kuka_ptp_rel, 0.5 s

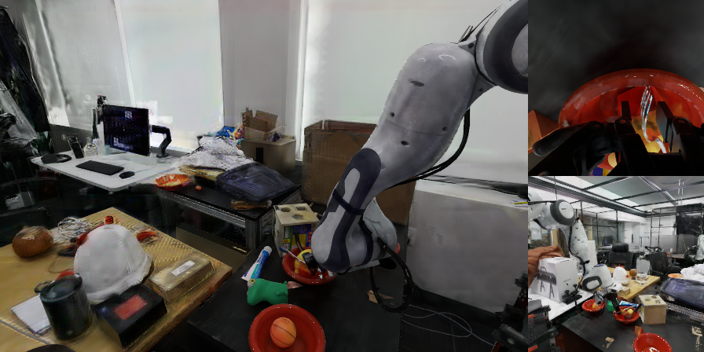R joints 24 60 -10 -110 40 187 0, 610 48 67, 29 -12 -95, 38 92 0, 30. Camera 244 584 604, 71 -61 -35, -65 -76 1

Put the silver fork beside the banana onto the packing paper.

PTP_REL {A1 -0.24, A2 -0.01, A3 0.20, A4 0.05, A5 -0.05, A6 0.03, A7 -0.09}
GRIP(0.0)
